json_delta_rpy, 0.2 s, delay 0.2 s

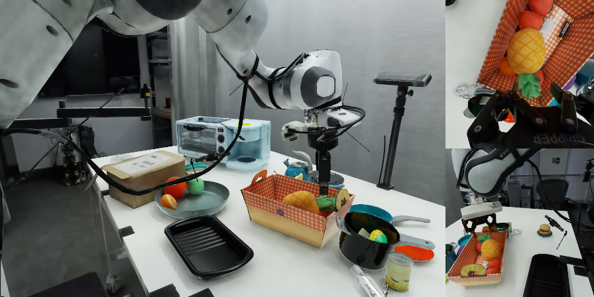R 721 10 125, 3 -5 -100, 80 59 -1, 69. Camera 91 -381 421, 59 77 -25, 79 -61 -2

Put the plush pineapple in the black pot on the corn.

{"arm": {"position": {"x": 0.0, "y": -0.5, "z": -7.2}, "rotation": {"roll": 0.1, "pitch": 0.1, "yaw": 0.3}, "grip": 0.77}}
